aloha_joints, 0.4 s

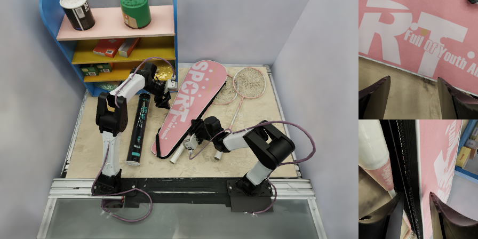R joints 38 96 28 32 -12 -99, 313 -61 40, 50 64 -58, 35 46 82, 32. L joints -18 127 105 -52 47 66, 423 67 85, -4 -76 -65, -100 1 5, 60. Camera -166 10 954, 49 0 -87, 1 -100 0
[-0.314, 2.221, 1.836, -0.906, 0.818, 1.145, 0.69, 0.657, 1.669, 0.480, 0.567, -0.205, -1.729, 0.37]

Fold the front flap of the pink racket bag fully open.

[-0.314, 2.221, 1.833, -0.906, 0.818, 1.145, 0.70, 0.694, 1.647, 0.617, 0.452, -0.161, -1.687, 0.37]
